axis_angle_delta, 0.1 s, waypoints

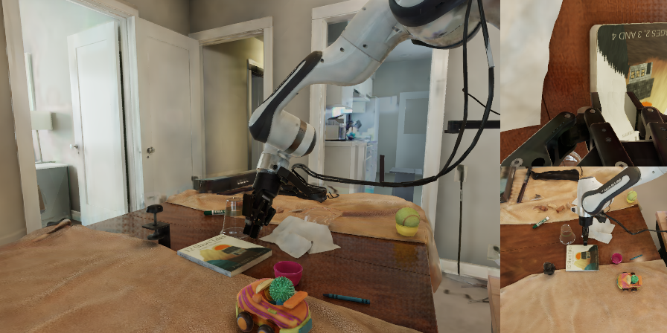R 644 -47 43, 3 50 -86, 5 86 50, 30. Camera 203 552 315, 59 -80 -12, -80 -59 -1

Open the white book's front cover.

position: 0.2 -0.1 -1.4; rotation: -0.40 0.70 0.59 0.2; gripper: 3.0
